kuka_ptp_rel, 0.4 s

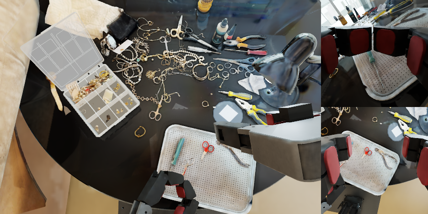R joints 58 90 -12 -96 -50 -74 -103, 364 -127 246, 30 6 -95, 17 -98 -1, 106. L joints -23 -82 154 -116 139 30 -64, 255 7 85, 81 -52 -28, -58 -66 -48, 1. Camera 253 93 753, 30 -3 -95, -2 -100 3

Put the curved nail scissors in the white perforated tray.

L: PTP_REL {A1 -1.10, A2 -3.54, A3 -0.41, A4 0.33, A5 -3.08, A6 -4.78, A7 2.57}
L: GRIP(0.0)
